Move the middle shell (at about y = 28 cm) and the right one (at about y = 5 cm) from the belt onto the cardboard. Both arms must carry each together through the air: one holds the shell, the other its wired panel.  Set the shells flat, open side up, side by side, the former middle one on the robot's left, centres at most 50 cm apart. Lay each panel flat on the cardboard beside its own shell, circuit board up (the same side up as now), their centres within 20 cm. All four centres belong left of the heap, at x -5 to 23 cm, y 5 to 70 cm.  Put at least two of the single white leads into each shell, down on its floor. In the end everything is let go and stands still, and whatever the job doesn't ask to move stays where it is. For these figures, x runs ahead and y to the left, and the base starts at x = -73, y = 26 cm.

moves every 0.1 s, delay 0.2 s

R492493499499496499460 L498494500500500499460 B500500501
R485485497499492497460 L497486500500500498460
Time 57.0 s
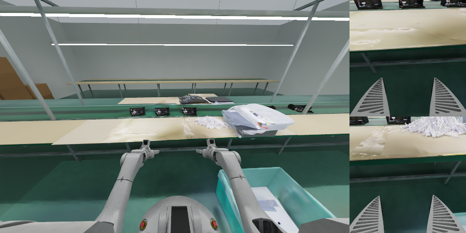C527 R561662406499568573600501499119e549601262 L449663408499565576600502499119e435602262 E500527

R475472495499487495460 L495475501500499497460
R469465493498483493460 L494468502500499496460
R467460493498482492460 L493463502501499496460
R470459494499482492476 L493463502501499496480
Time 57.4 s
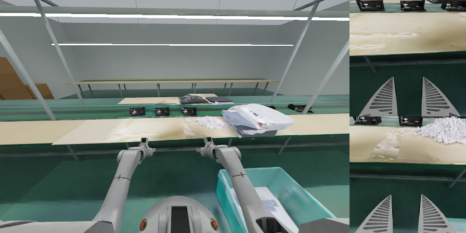C527 R551655404492570571599498513055e554602263 L447656408501565576600499500056e435602262 E500527

R470460495499482493492 L494464502500499496500
R469462496498482493500 L494465503500499496500
R468467498498482492500 L495469504501499496500
R469471499499482492500 L496473505501499497500
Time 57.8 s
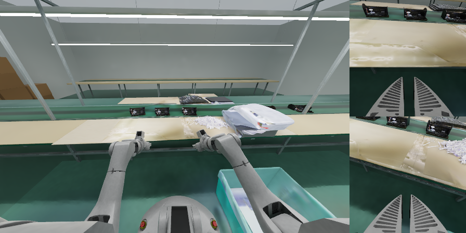C527 R536641401480573566591490539018e565600270 L444643408503565576600494502024e434601265 E500527

R471479501498483492500 L498480505500500497500
R479482506499485490500e538459550 L499484506
R494485511501491493500e521471533 L499490505
R489483514502490495500 L499491505501500499500
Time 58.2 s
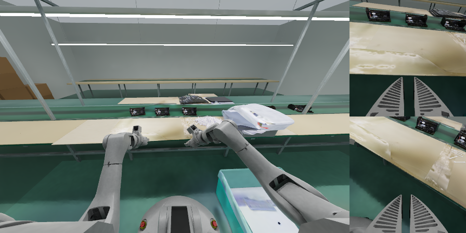C527 R519634397469577555576485563018e579591283 L442634409504565576599490503024e433599269 E500527

R472492504499485494500 L499491506501500498500
R482489508500490496500 L500494504
R483485512501490496500 L500494504
R472492505500485494500 L499493505499500498500
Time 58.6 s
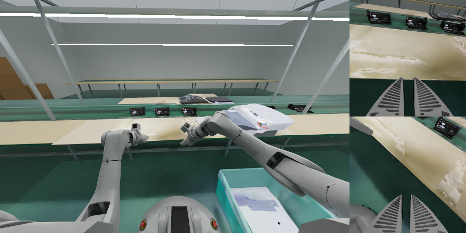C527 R512631398467581549563480575018e584580295 L441630411505564577599488503024e432598272 E500527

R481488508501490497500e503472523 L499494505
R479484510501490497500e500469524 L499493505
R473489507500485494500 L499492505500500499500
R478486509501489497500 L497494504
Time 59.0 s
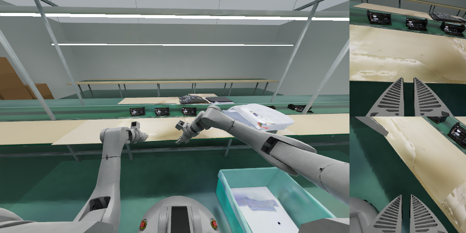C527 R503631398464584541548479585018e584571304 L441628413506564577599487503024e432597274 E500527

R476483510501489497500 L496494504500499499500
R469492503499485495500 L495493505
R475488506501489497500 L497495504
R477487507501490497500 L496495504499499500500e487494505
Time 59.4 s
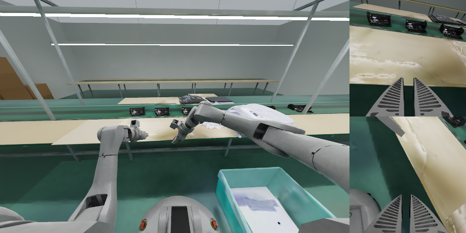C527 R494629398463587533531478593018e581561312 L441626415507563577599485504024e429596275 E500527

R477494502499489496500 L498494504e488494505
R474490504500488497500 L494494504500500500500
R484492504501493498500 L497497503
R487494503501494498500 L499497503
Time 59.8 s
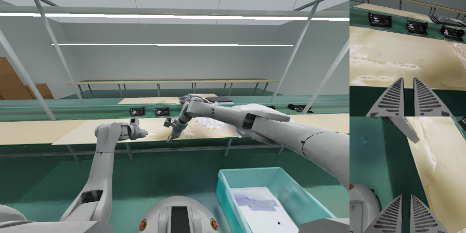C527 R485627399463589526515478596018e573554317 L440624416507564577599484505024e424594277 E500527

R488497501500494498500 L500495503
R487496502500494498500 L500495503
R489496502500495498500 L498497502500499499500
R490497501500496499500 L499498501
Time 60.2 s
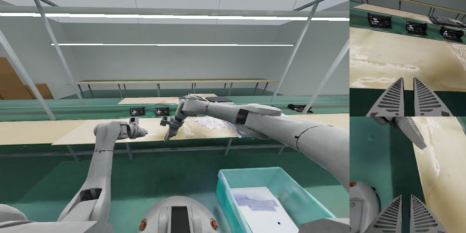C527 R480626399463590523506478597018e568551319 L439622417507564577599484504024e423593278 E500527

R492497501500496499500 L501499501e491496501
R494499501500497499500 L501499501e489495501
R494498501500497499500 L496498502
R495499500500497499500 L498498502
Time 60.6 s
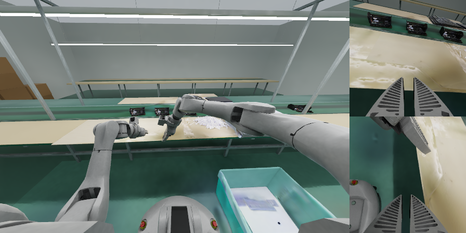C527 R476625399464591520501479598018e563549320 L439622417507564577598483505024e422592278 E500527

R495498501501497499500 L501497503
R497499501 L501497503
L501498502e494497501
L502499501e494497500
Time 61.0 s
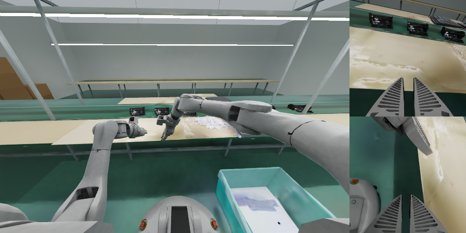C527 R475625399464591519498478598018e561548321 L438622417507564577598483505024e420592278 E500527

L498499501
hold
hold
B505500501
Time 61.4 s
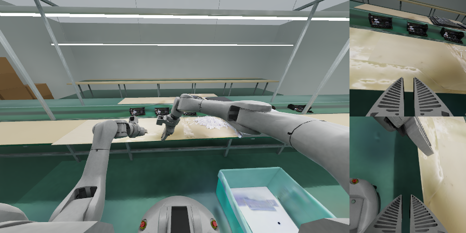C527 R474624400464591519497478598018e561548321 L439621418507564577598483505024e419591279 E500527

B510500501
B515500501
B519500501
B521499501
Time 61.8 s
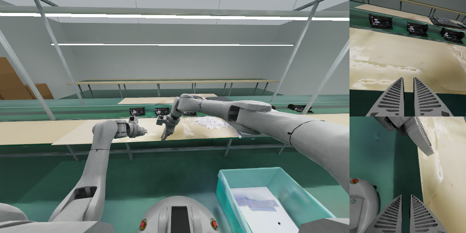C527 R474624400464591519497478598018e561548321 L438621418507563577598483505024e419591279 E500527

B521499501
B522499501
B522499501
B522499501
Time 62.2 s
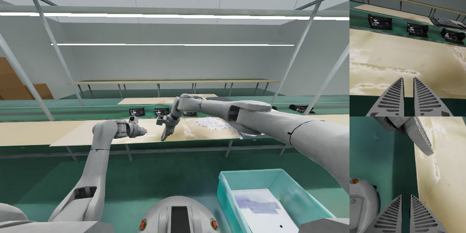C528 R480627401464591519496478597018e567550322 L444623419507563577598483506024e425593279 E500527

B522499501
B522499501
B522499501
B522499501
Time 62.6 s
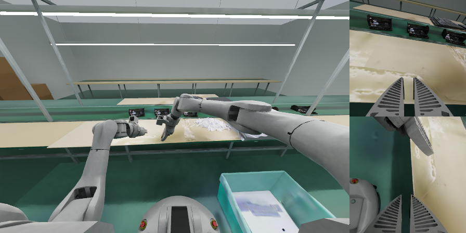C527 R478624400464591519497478598018e565547322 L442621418507563577598483505024e423591279 E500527

B522499501
B522499500
B521499501
B521499501
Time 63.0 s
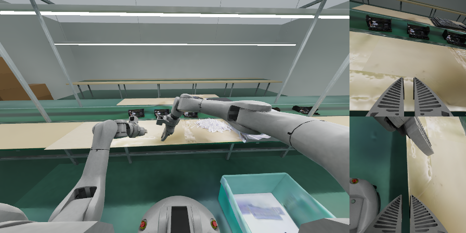C527 R477627401464591519495478597018e565550324 L441624419506563577598483507024e424594279 E500527

B521499501
B522499501
B522499501
B522499501
